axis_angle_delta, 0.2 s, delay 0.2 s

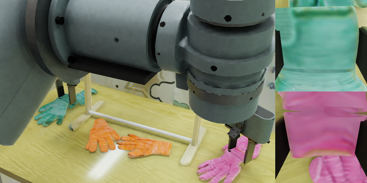R 479 -361 42, 2 -1 -100, 46 89 0, 54. L 497 330 38, 4 0 -100, -14 -99 -1, 59. Camera -339 -455 671, 77 42 -48, 48 -88 0

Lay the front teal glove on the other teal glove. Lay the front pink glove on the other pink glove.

right position: 2.6 -0.3 0.0; rotation: -0.06 -0.05 1.00 4.1; gripper: 4.8
left position: 1.9 0.3 0.1; rotation: 0.03 0.01 1.00 1.3; gripper: 5.2
